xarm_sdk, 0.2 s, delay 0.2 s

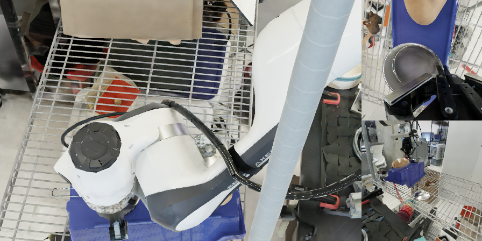R 675 303 155, 4 -15 -99, -34 93 -15, 4. Camera 478 701 1130, 11 -54 -84, -98 -20 0
arm.set_servo_cartesian([674.7, 303.2, 155.4, -171.2, -0.6, -159.8])
arm.set_gripper_position(41)

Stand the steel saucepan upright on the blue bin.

arm.set_servo_cartesian([676.6, 310.0, 155.3, -171.8, -0.4, -159.8])
arm.set_gripper_position(381)
